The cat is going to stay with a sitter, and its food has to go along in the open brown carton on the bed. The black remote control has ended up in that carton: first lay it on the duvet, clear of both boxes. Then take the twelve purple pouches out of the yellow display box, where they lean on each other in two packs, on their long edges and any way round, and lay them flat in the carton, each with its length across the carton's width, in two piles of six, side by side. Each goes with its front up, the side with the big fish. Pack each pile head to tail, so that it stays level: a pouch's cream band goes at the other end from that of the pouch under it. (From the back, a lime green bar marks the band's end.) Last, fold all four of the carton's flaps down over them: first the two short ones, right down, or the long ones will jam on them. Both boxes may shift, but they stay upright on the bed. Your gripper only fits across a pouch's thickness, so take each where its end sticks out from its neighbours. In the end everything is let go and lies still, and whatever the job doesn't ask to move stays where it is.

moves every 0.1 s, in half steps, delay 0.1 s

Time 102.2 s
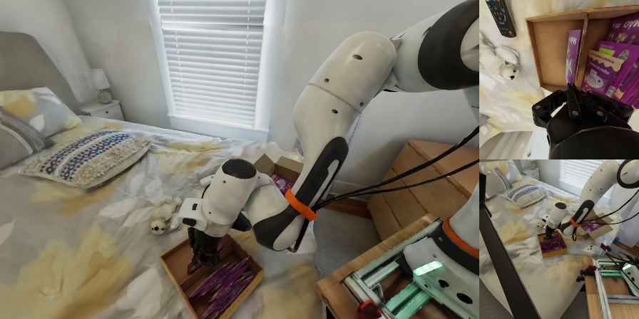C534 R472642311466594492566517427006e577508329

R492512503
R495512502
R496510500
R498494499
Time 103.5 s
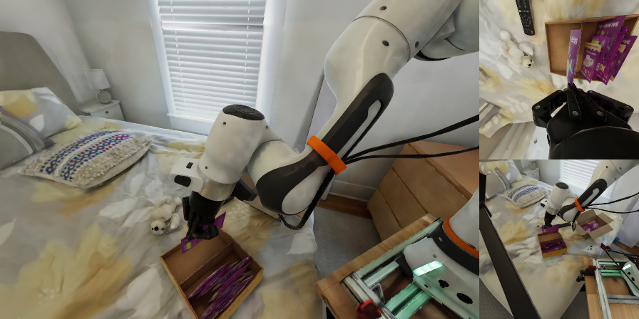C534 R475610315466594496561519423006e594490329

R655476657527574482494
R653484670528580483494
R647482669528584489494
R641478664529584496494
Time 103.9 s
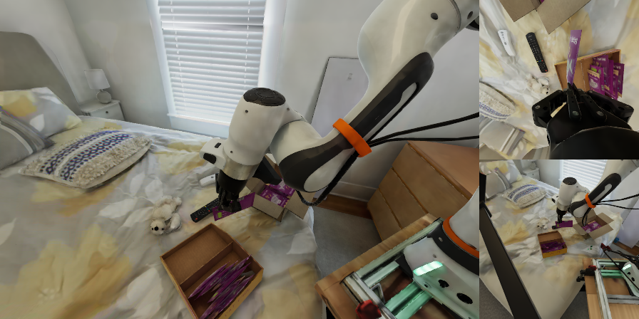C534 R492609337477596516537524410006e603482324

R637476662530584501494
R636476659532584507494
R635476657537584511494
R634476654540582515494
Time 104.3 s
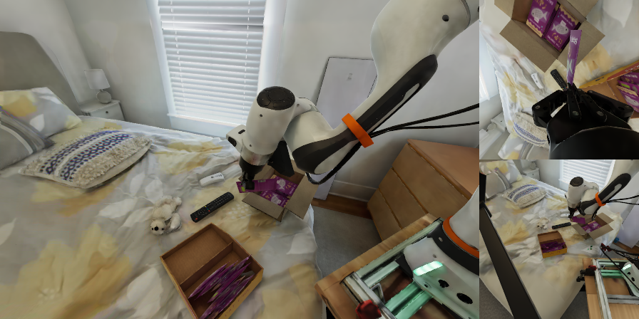C534 R512609368491591540494540408006e608479323

R628484644540576513494
R620494633539572512494
R593524596531556509494
R564554564523542507494
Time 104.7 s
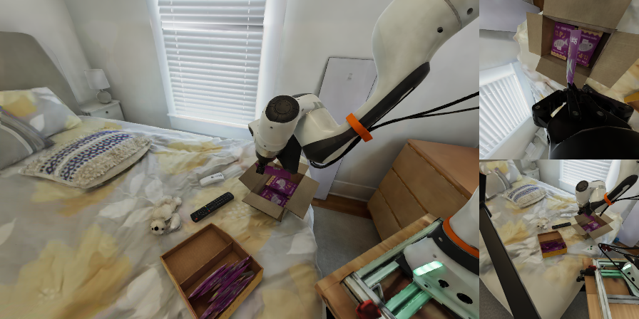C534 R530609392505581558463556426006e609479325

R536564526513526504494
R514560507509516504494
R500536500505508503494
R496512500505506504494
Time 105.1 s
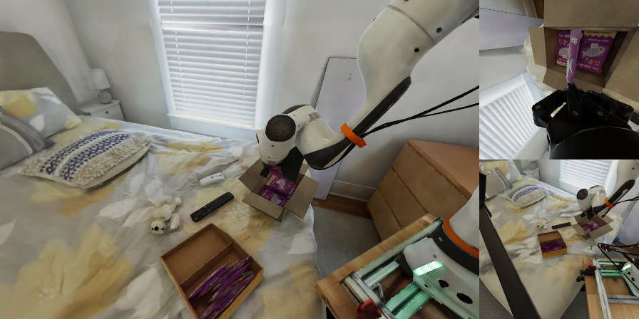C534 R535619395510579561456558432006e605482328

R496496500505504504494
R497490501505504504494
R500490500505504503494
R502492496
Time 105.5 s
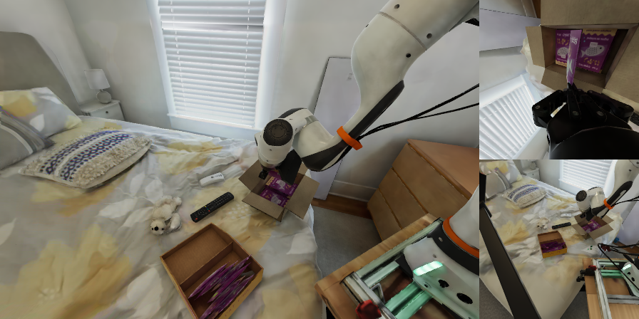C534 R534619395510578561455559433006e603483328

R502492496
R502494496
R504494497
R504494500
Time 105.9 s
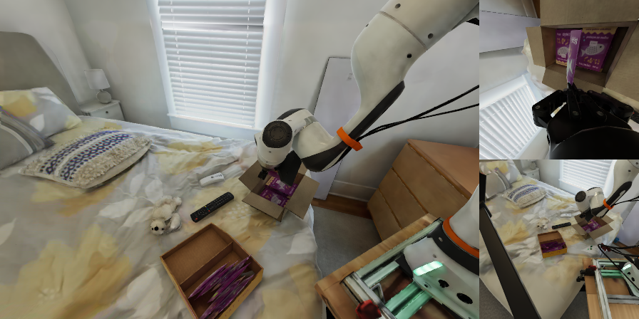C534 R533619395511577562454559434006e603483327

R504496500
R504496500
R504496497
R504496497
R504498497
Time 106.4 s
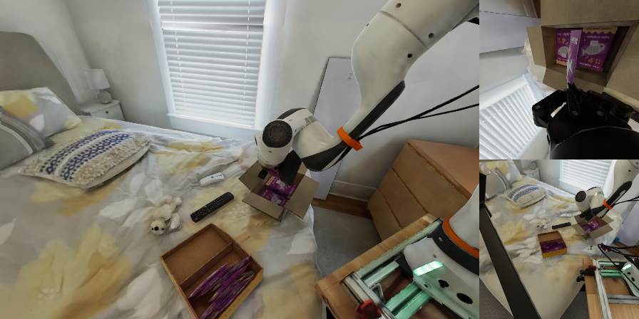C534 R533618395511577563453560435006e603483327

R506500496
R506502496
R504502495
R503500499
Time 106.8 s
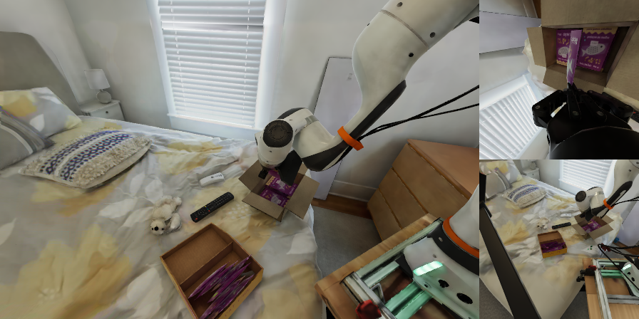C534 R534618395511577563453560435006e603483327

hold
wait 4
R498516499501498498494
R496530498502496496494
R496562498
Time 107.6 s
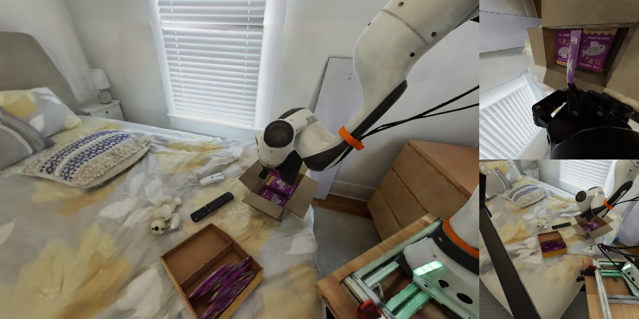C534 R534618395511577563454560434006e603483327

R494594499
R492616498
R487626500
R481606502
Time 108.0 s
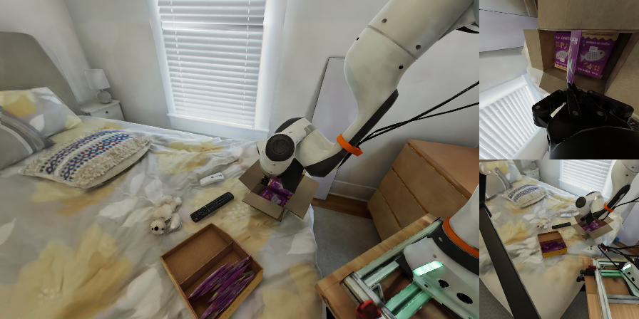C534 R537627394512576564456562435006e599486329

R479584503
R477554507
R477534507
R477522507
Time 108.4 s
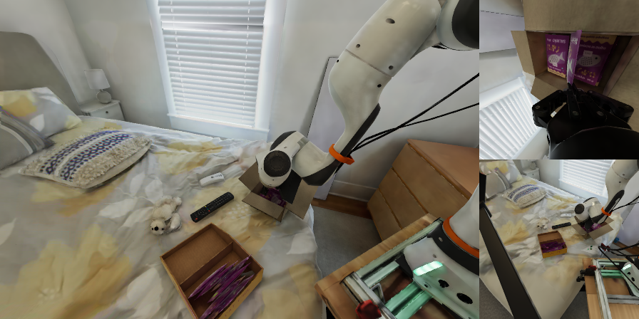C534 R537638394512576564457562435006e593492332

R480518506
R480518504
R480518504
R485518504
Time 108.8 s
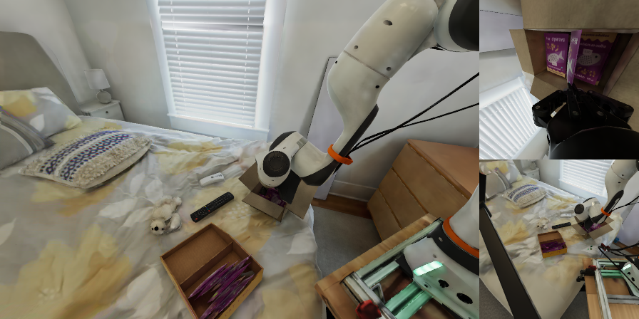C534 R536638394511576564456561434006e592493333

R489514504
R495510502500500500522
R497504501500500500522
R500498500500498500521
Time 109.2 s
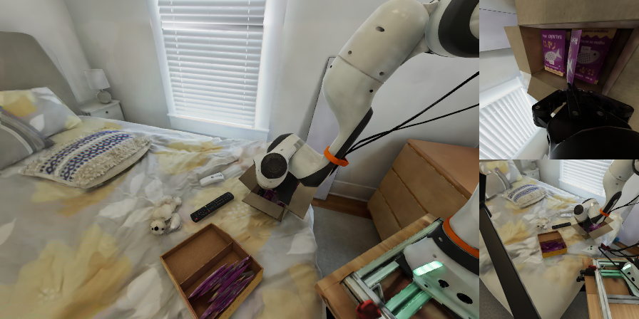C534 R534640394511576564456561434016e591494333

R500496500500500500512
R503496499
R503498499
R503498499
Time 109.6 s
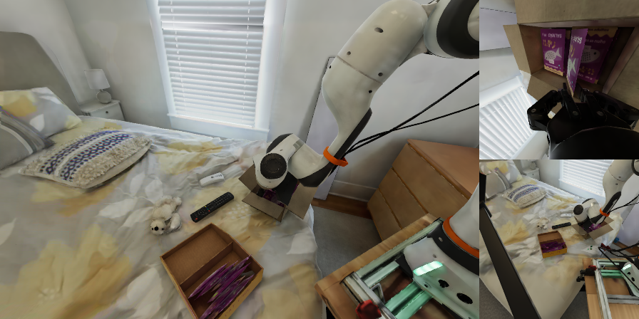C534 R534640395511576564456561434028e591494333

R503498499
R503498499
R503498499
R503498499
R503498499
R498484490
R493470483
R490434480
R492402476
R494378466499494497500
R499364457497490496500
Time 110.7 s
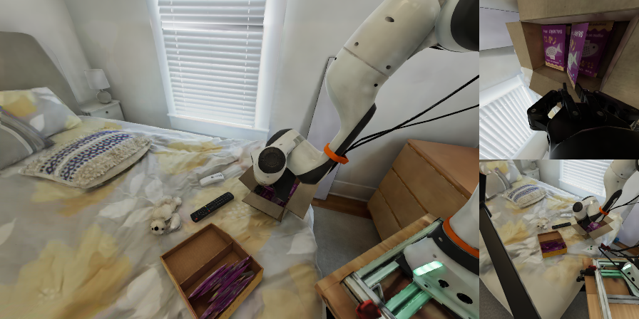C534 R530631394508577564454560434028e595490330

R485390415495474497500
R472422380489462499500
R453460344484450501500
R440486326479442501500
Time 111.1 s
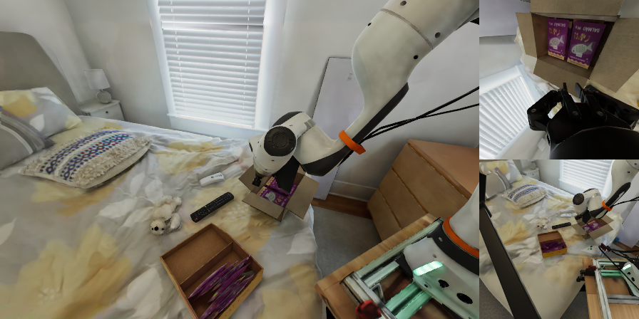C534 R522617381496579561463556426028e602482324

R432498323479436501500
R426502327479434501500
R424502332479432501506
R423500334480432499506
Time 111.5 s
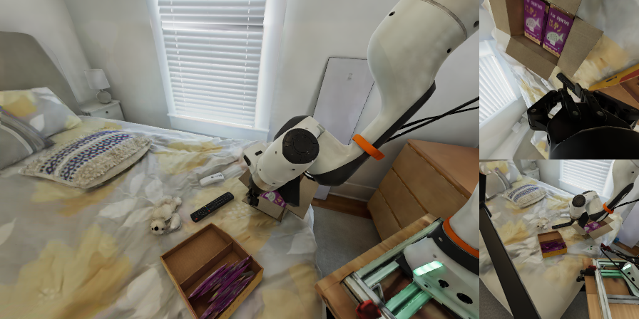C534 R510618354477585547487545412029e604480320

R418502334481432498506
R414506334481432498500
R408510331480432495500
R399514331478432494500
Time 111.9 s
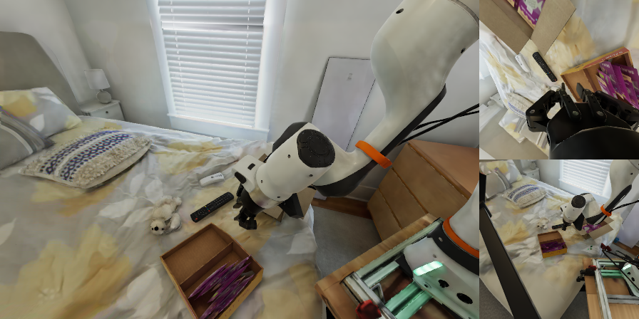C534 R500617332465588531514538408035e602481318

R396518330478434491500
R393518331478434491500
R395528340476436490505
R396536348476438490505
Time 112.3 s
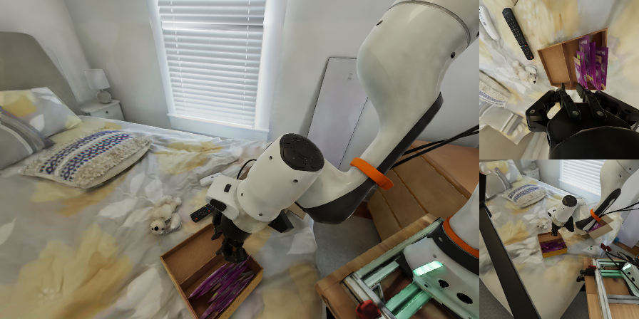C534 R486617302462592507548527417036e594487320

R415564386482452491500
R433588419486466493500
R454588453490480493500
R467576475494488495500
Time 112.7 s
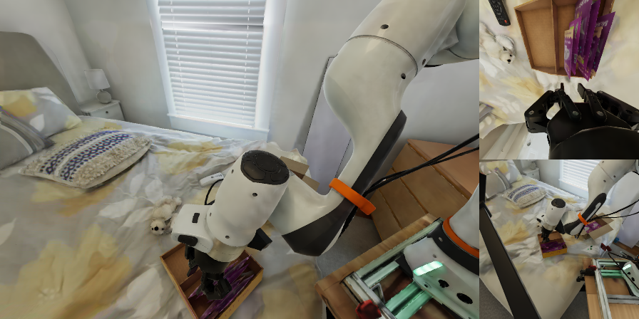C534 R478624289465593494564520426040e586496325

R473546487496492498500
R477520493499494502500
R481504498501494503500
R483498498503496504500
